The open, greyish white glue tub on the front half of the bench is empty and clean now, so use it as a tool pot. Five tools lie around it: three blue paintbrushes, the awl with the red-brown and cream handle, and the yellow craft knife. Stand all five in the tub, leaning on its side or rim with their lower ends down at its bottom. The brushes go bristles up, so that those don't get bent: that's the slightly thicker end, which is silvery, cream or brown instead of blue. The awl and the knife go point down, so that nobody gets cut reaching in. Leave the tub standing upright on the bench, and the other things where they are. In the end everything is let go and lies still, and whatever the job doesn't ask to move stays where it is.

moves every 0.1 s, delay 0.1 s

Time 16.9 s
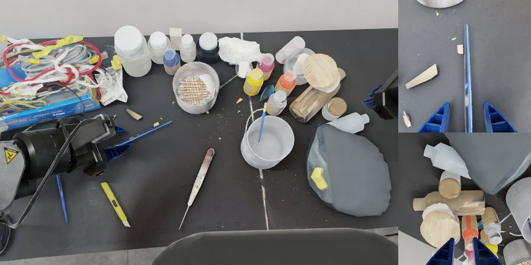C576 R574672310484598513429497430017e624593246 L460716300564571531544500410031e407654215

R507501502498501498500
R505501502
R503501502
hold
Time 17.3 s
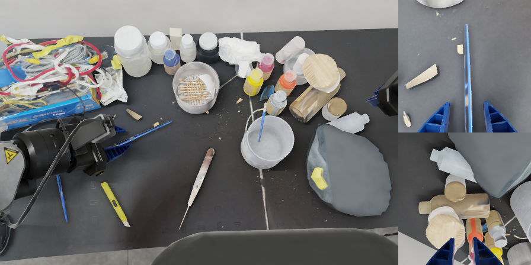C576 R576672311486598511428498430017e623594247 L460716300564571531544500410031e407654215

hold
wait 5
L500503500500501500490
L501505500500501500490
L503505500500500500494
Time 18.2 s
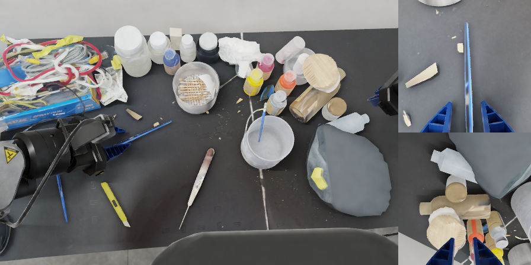C576 R576672311486598511428497430017e623594247 L460717300564571530543500410024e408654215

L504502500
L503503500
L502504500
L502505500
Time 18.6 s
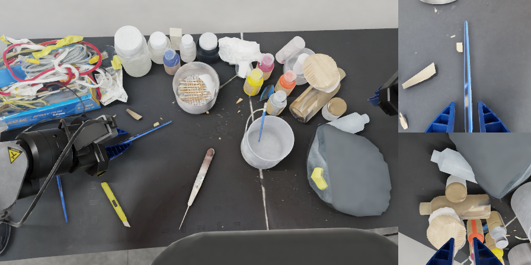C576 R576672311486598511428497430017e623594247 L461718300564571531543500410021e408654216

L502504500
L502504500
L501504500
L501503500
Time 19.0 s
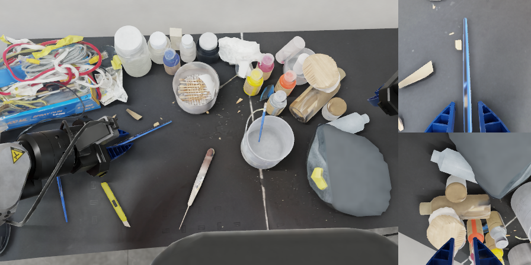C576 R576672311486598511428497430017e623594247 L461720301564571531543500410021e409655216

L501503500
L501504500
L500500500
L500500500
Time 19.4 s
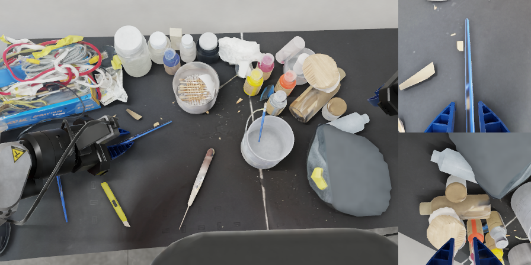C576 R576672311486598511428497430017e623594247 L461720301564570531543500410021e409655216

hold
hold
L500501499500500500480
L500502499500500500480
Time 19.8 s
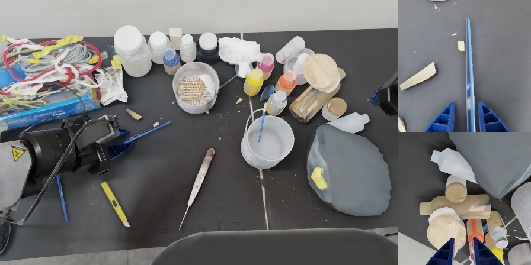C576 R576672311486598511428497430017e623594247 L461720301564571531543500410015e409655216

L502490499503504502492
L503478499506508504494
L507473499509512505494
L510476500510514506494
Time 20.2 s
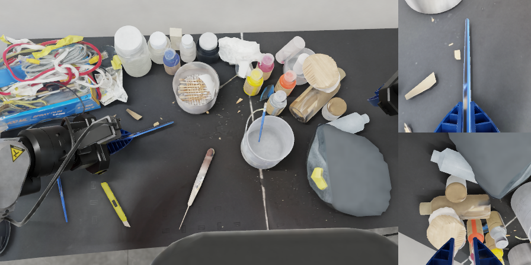C576 R576672311486598511428497430017e623594247 L462715301563571530536507407007e407653217

L515478500510516507494
L518479500511516507494
L520481500511516507494
L521483500511515507494
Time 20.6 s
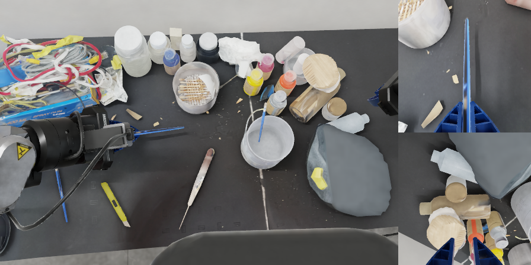C576 R576672311486598511428497430017e623594247 L469706301562574526511525404007e405651221

L521482501511515507494
L521483499511516507494
L521482500511516507494
L522483500511516507494
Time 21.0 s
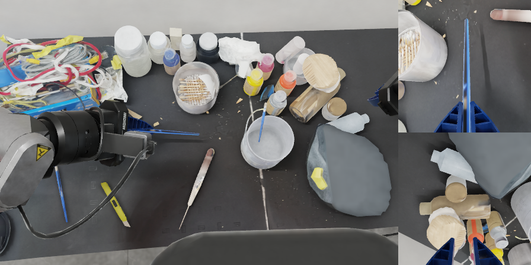C576 R576672311486598511428497430017e623594247 L477700301559577525487539409007e405650227

L522482500511516507494
L522483500511515507494
L513489500507509504494
L505495500502503501494e498495507
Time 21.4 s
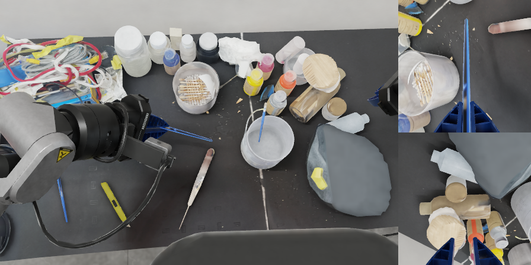C576 R576672311486598511428497430017e623594247 L484694302556579524467548419007e405649233

Le497496504
hold
hold
hold
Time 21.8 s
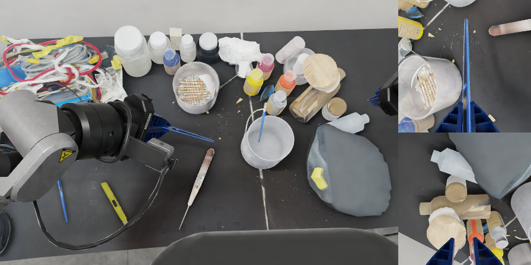C576 R576672311486598511428497430017e623594247 L484694302556579524466548419007e405648235

L509493500504507503494
L517486500509513506494
L522482500511515507494
L522483499511515507494
L522483500511516507494e503483530
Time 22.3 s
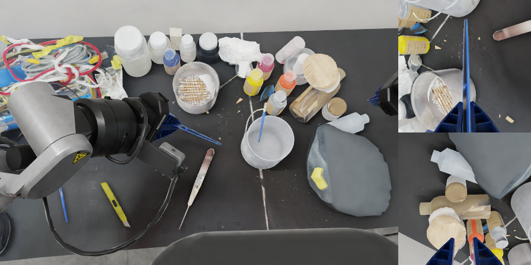C576 R576672311486598511428497430017e623594247 L490689302553581524450553431007e407646241

L522483500511516507494e503479533
L521482501511515508494
L521483500511515508494
L522482499511516507494
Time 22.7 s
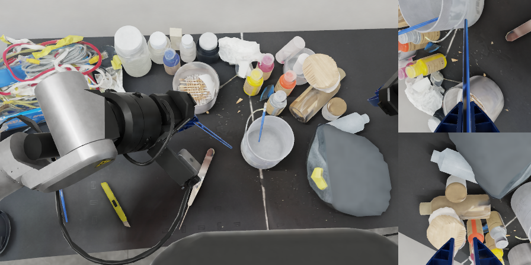C576 R576672311486598511428497430017e623594247 L498682303549583525431555452007e409640253

L521483499511516507494e510475530
L522482500511515507494e510469531
L520483501511515508494
L521483500511516508494
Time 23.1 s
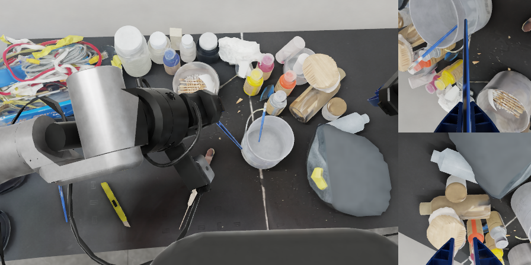C576 R576672311486598511428497430017e623594247 L507675303546585527418552477007e414631264

L521483500510515507494e517472524
L521484501510515507494e517467524
L520484502511515508494
L522486501511515507494
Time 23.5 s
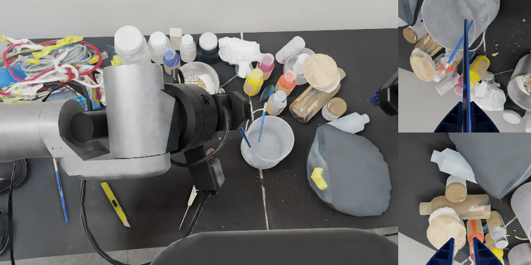C576 R576672311486598511428497430017e623594247 L515669303543585530410544503007e422622274

L523487500511515507494
L524491501511514507494e524469516
L525492500511515507494e526465515
L524495501511515508494
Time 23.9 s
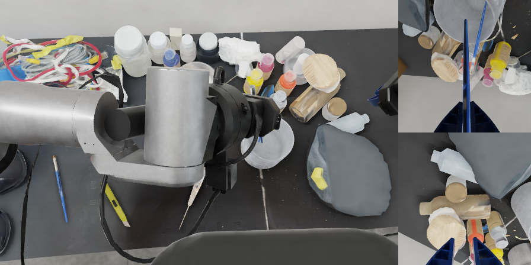C576 R576672311486598511428497430017e623594247 L525664303541585534410532528007e431613280

L526497501511515508494
L526499500511515508494
L526500500511514507494e529479505
L525504500510514507494e527480503
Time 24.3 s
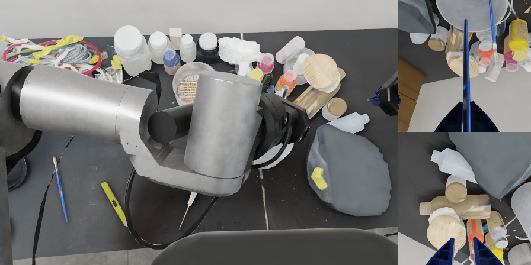C576 R576672311486598511428497430017e623594247 L535663304539584538416516551007e442606283

L523507501511515508494
L514520499507510505494
L506530497504505503494
L498538496
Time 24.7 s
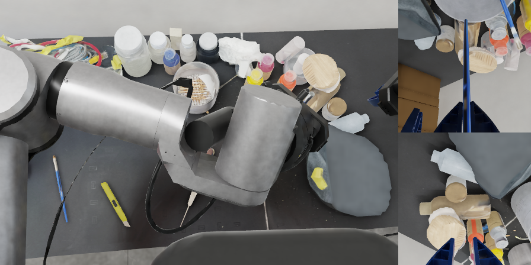C576 R576672311486598511428497430017e623594247 L543668304539582542425502566007e451604284

L497538495
L496536496
L496532496
L497527496
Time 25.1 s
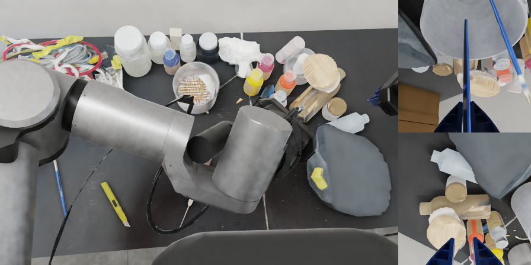C576 R576672311486598511428497430017e623594247 L542682303538582542425501567007e452611283

L497523497
L498519497
L498516497
L499510498499500500514
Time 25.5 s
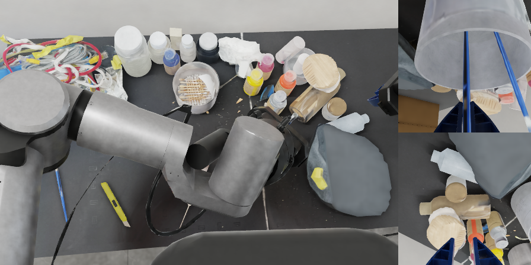C576 R576672311486598511428497430017e623594247 L542691302538582542425501567007e452616282

L499504499499500500514
L499501500500500500511
hold
hold
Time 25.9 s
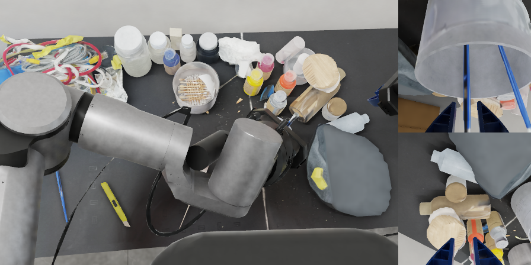C576 R576672311486598511428497430017e623594247 L542691302539582542425501567019e451617282

hold
hold
L494489494499500501500
L489477488498500502500
L490466489495500505500
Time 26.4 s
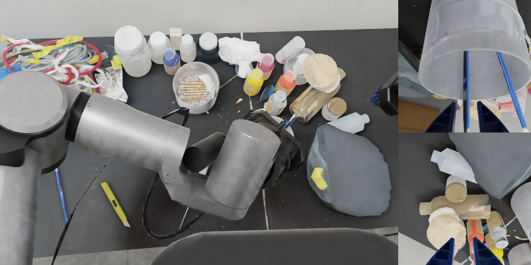C576 R576672311486598511428497430017e623594247 L539688299537584540425501566019e451614282

L490464490491500508500
L493461494491500509500
L494461496491500510500
L499475499495500505500
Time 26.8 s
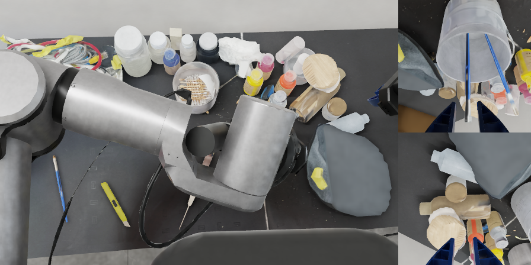C576 R576672311486598511428497430017e623594247 L534675294524594526425501566019e452604284

L503489502e504486500
Le502492500
L500499502
hold
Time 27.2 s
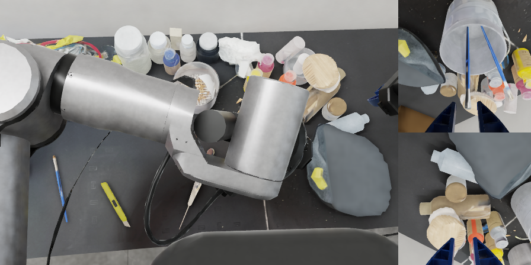C576 R576672311486598511428497430017e623594247 L535672294524594525425501566019e453599284

hold
hold
L486503500499498501511
L471507499497495501511
L463511498496494502506
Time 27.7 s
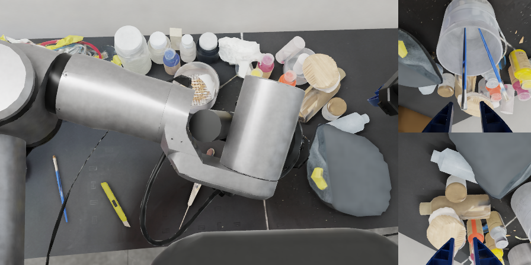C576 R576672311486598511428497430017e623594247 L531673294523594525424502565027e451598284

L473509497497496501500e480492499
L473508497497496501500e479490498
L468507499497496501500
L463510498496495501500
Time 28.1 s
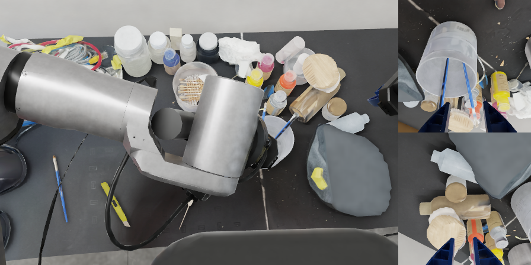C576 R576672311486598511428497430017e623594247 L519676293521595522420504559030e441597284

L474509497497496501500
L474508497496496501500
L469508497496495501500
L462511497496494502500
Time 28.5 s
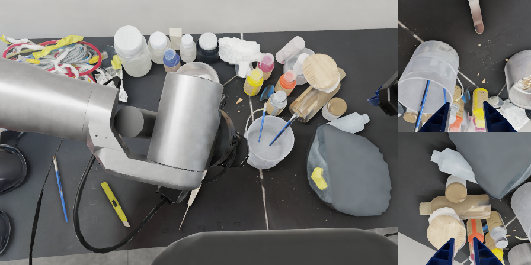C576 R576672311486598511428497430017e623594247 L507679293518596519416505554030e431597281

L474508496497496501500
L474508497497496501500
L469509496496496501500
L463511496495494501500
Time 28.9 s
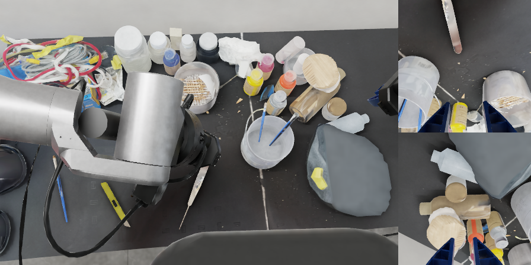C576 R576672311486598511428497430017e623594247 L496682292516597516412506548030e421598278

L474508497496496501500
L474508497497496501500
L469509497496495501500
L463511496495494501500
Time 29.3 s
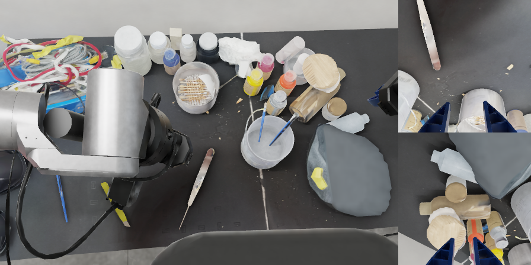C576 R576672311486598511428497430017e623594247 L484685291514598512409507542030e412597273

L475508496497496500500
L474508496497496501500
L469509496496495501500
L463510497495494501500
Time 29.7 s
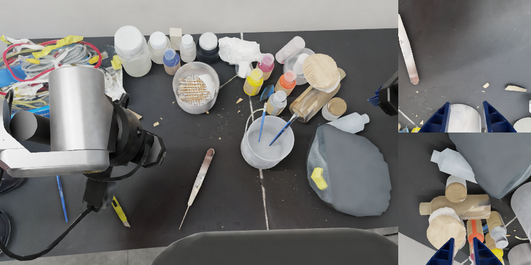C576 R576672311486598511428497430017e623594247 L470689290512599508407509535030e403597266

L474508497497495501500
L474508497497495501500
L469509496496495501500
L462511497495493502500e482503479
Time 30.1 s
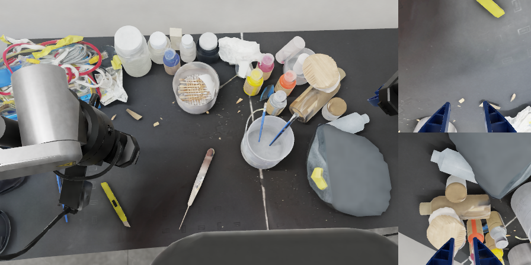C576 R576672311486598511428497430017e623594247 L460691289511599505405509529030e398596260

L474508498497495501500e487504485
L474507497497495500500
L469508497496495500500
L462511498496494502500
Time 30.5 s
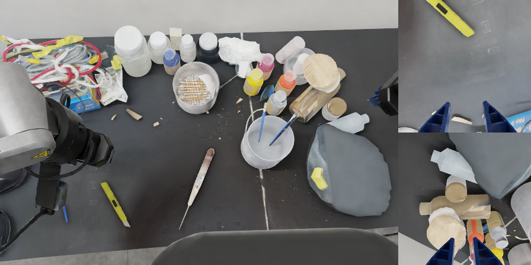C576 R576672311486598511428497430017e623594247 L446695287510600500403509521030e392596253

L475508497497495501500
L476510496496494501500
L471513497495493501500
L472513497496494502500
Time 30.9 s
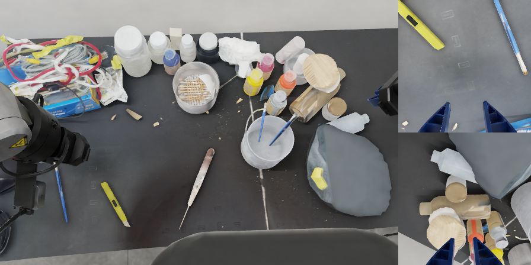C576 R576672311486598511428497430017e623594247 L437698287509600496401509514030e390596249

L476514496495493501500
L478517495494492501500
L480519496493490502500
L486518495493491502500
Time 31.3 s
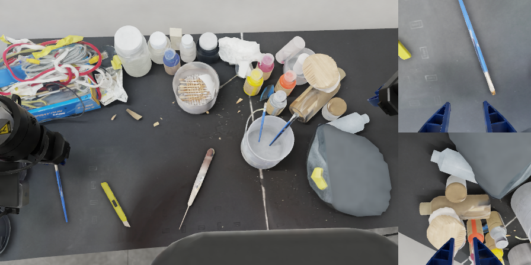C576 R576672311486598511428497430017e623594247 L427704286507599490400508503030e389598248

L490516496493491502500e503516505
L494515495493491502500e504516505
L498512497493490501500
L499511497493491501500
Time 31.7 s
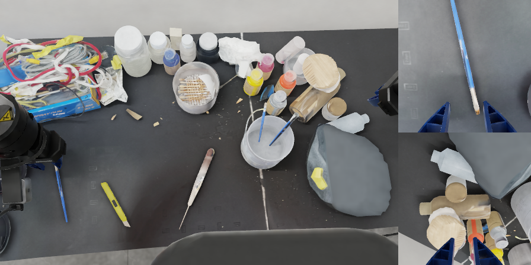C576 R576672311486598511428497430017e623594247 L423710284507598480401505487030e391603251

L499507498496495501500
L500506497497495501500
L500506497496494501500
L500507497495495501500
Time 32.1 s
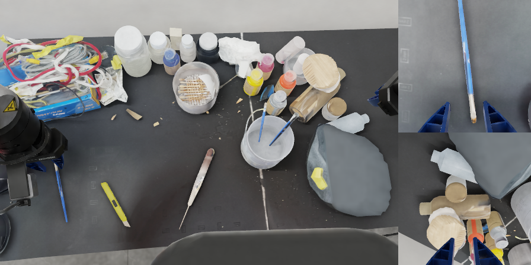C576 R576672311486598511428497430017e623594247 L423713284508597476402503478030e393606254

L500507497496496501500
L500507497497496501500
L499507496497496501500
L499505497497497501500
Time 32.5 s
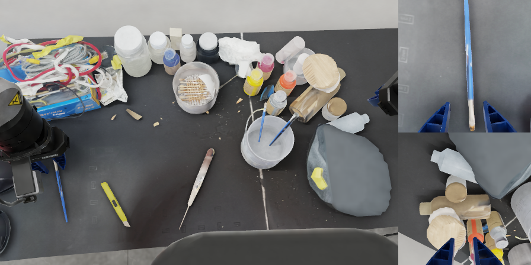C576 R576672311486598511428497430017e623594247 L423715284508596473404501474030e394608255

L500503497
L500502498
L500501498
hold
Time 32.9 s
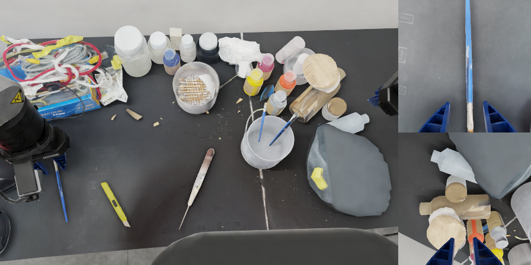C576 R576672311486598511428497430017e623594247 L423716284508595471404500472030e395609256

L500501498
hold
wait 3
L500502499500500500490
L499504499500501499490
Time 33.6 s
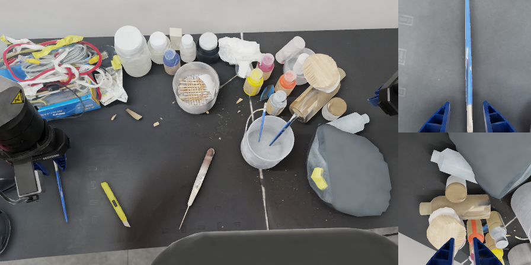C576 R576672311486598511428497430017e623594247 L423716283508595471404500472028e395610256

L499504499500501499494
L499504500
L500505500
L500504500
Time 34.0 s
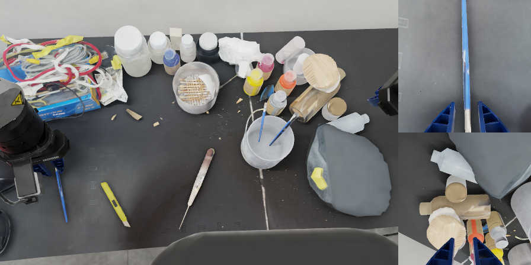C576 R576672311486598511428497430017e623594247 L423718282509595470404500472020e395611256

L500505500
L499506501
L499505500
L500503500
